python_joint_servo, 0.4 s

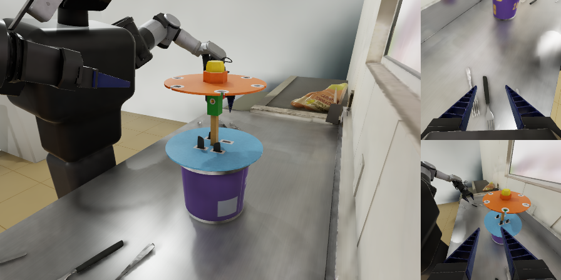R joints 22 -92 -41 -121 18 -55 22, 313 -157 339, 24 93 -26, 97 -25 0, 50. L joints 65 90 33 -81 -15 -68 29, 230 481 92, 44 -62 -66, -84 -55 -4, 69. Camera 666 -477 424, -42 81 -41, 89 46 0
right.servo_j([0.378, -1.612, -0.721, -2.111, 0.321, -0.962, 0.390])
right.gripper.move(0.050)
left.servo_j([1.128, 1.573, 0.568, -1.408, -0.270, -1.195, 0.506])
left.gripper.move(0.069)

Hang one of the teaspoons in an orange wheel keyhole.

right.gripper.move(0.051)
left.servo_j([1.238, 1.346, 0.487, -1.416, -0.359, -1.204, 0.654])
left.gripper.move(0.070)
